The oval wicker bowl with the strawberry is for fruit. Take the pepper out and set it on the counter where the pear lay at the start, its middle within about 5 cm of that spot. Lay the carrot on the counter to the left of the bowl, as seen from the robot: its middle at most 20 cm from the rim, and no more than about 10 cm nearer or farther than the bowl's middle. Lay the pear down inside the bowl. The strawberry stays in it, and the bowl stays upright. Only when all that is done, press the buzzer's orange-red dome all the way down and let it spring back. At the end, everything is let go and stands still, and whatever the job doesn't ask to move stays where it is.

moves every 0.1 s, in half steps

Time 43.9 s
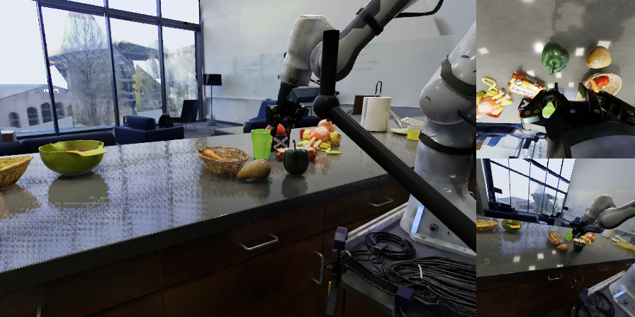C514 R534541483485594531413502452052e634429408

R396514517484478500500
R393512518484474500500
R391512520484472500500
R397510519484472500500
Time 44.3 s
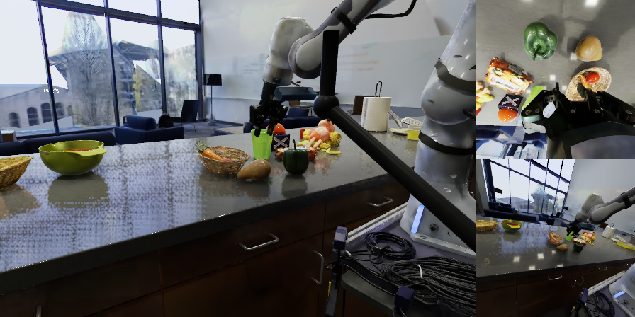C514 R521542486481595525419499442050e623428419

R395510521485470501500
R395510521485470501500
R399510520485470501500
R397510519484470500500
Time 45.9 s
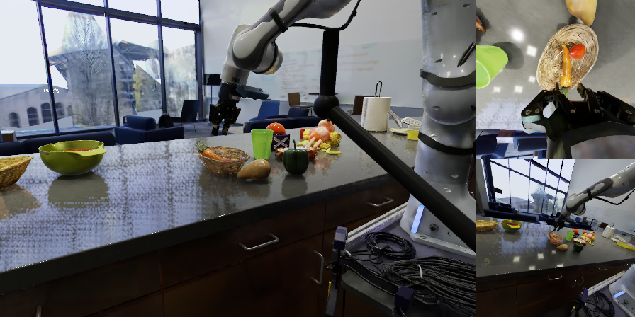C514 R486544496474596505442489419050e597434439

R475502492492490498500
R480502489492492498500
R487502487492494498500
R491502486492494500500
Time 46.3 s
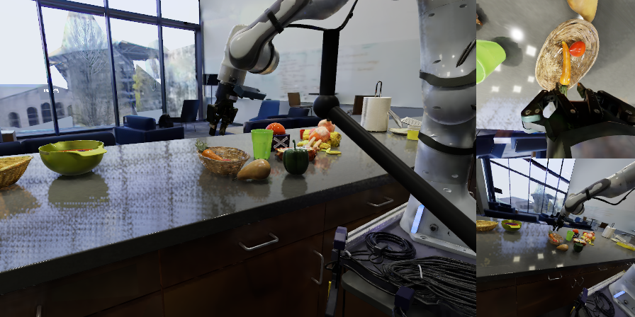C514 R484544497474596504444488418050e596435440

R493502484492494500500
R493502486494494499500
R495502487494494499500
R494500488494496499500
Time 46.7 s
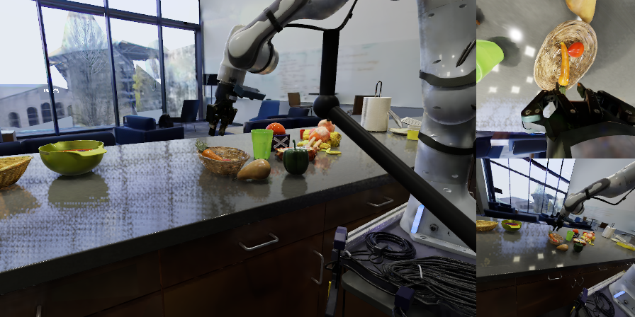C514 R484544495474596502445487418050e595436440

R496500493
hold
hold
hold
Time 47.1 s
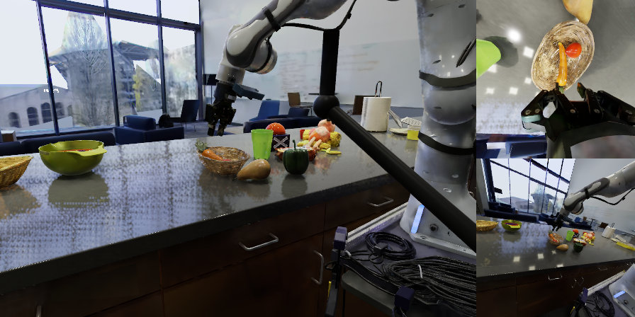C514 R483544495474597500446486417050e595436440

hold
hold
hold
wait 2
R498514500507506496500
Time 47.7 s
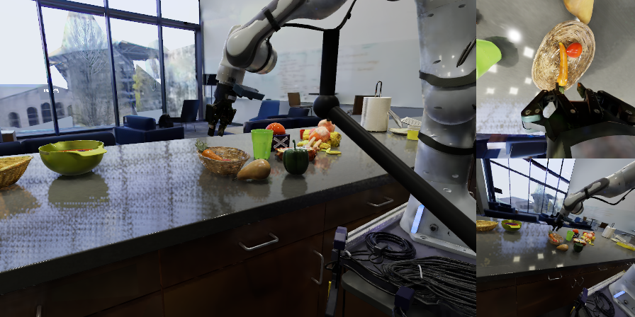C514 R483544495474597500446486417050e594436440

R494526499513512489500
R491544502518520484500
R485558503521524482500
R479570510517518488500
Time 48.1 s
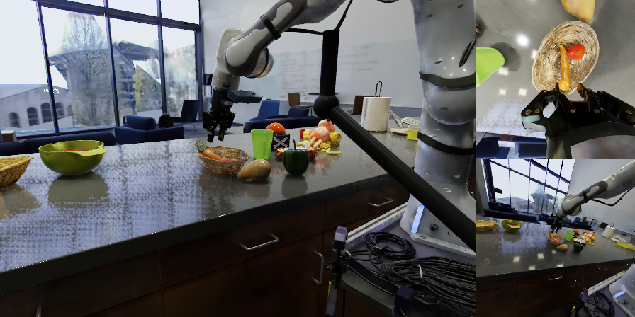C514 R483550494482598508439496421050e591438440

R478576515512512494500
R479570522508506500500
R482562525506504501500
R483544521506504501500
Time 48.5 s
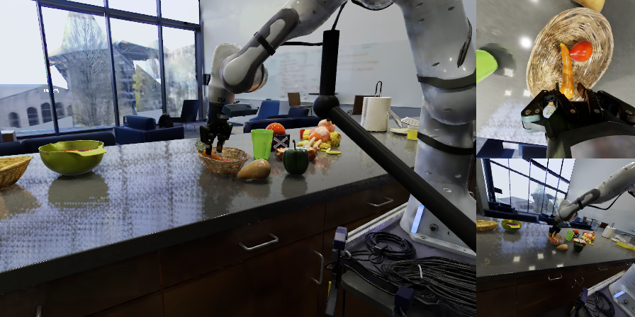C514 R481560495485598510437499422050e585441443

R484532515505504503500
R485520511505502503460
R488514509505502503460
R490504508505502503460
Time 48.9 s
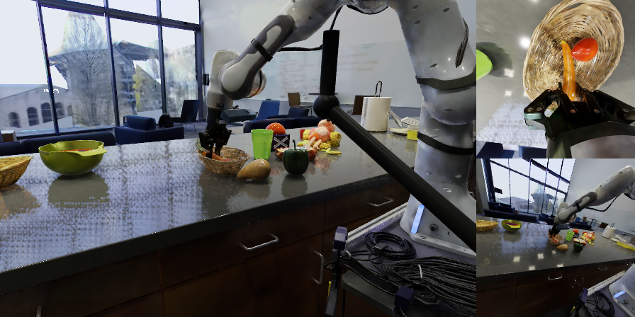C514 R480563496485598510437499423034e583443444

R492496506505502503463
R495498505505502503469
R495498505505502503469
R491474514505502503469
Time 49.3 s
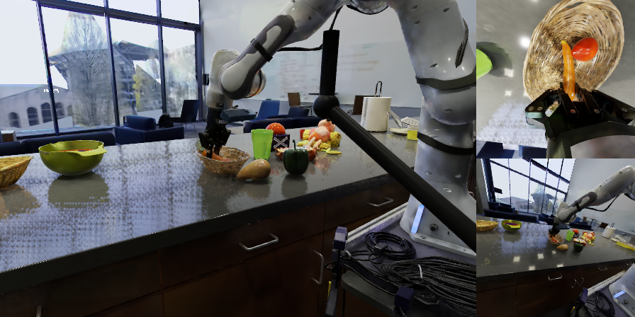C514 R480563496485598510437499423031e583443444

R486452524505502503490
R475424519502496499490
R469404509497492493490
R457416482494488492490
